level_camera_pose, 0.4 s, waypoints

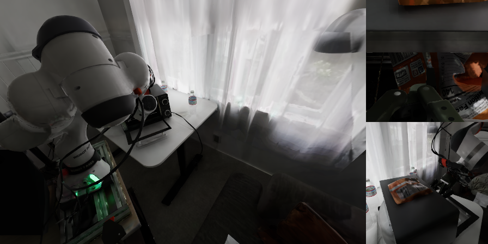R -307 509 808, -39 55 74, 89 0 46, 46. Camera 657, -4 62 78, 100 7 0
R423627452461555574589500546046

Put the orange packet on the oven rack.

R427623444460554574588500547046
